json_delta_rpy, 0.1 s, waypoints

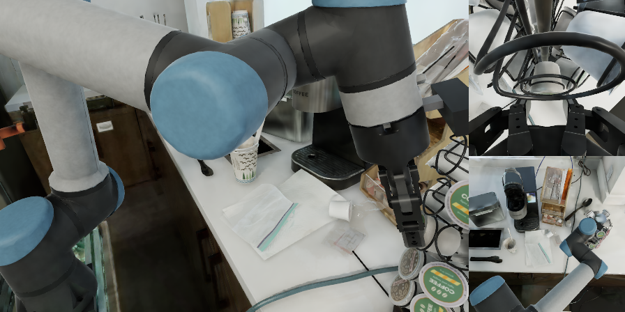R 513 -375 215, 23 -23 -94, -70 -72 1, 41. Camera 208 -551 488, 34 81 -48, 90 -42 -8

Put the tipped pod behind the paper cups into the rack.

{"arm": {"position": {"x": 2.8, "y": -1.2, "z": -1.2}, "rotation": {"roll": 0.3, "pitch": -0.4, "yaw": 0.6}, "grip": 0.68}}
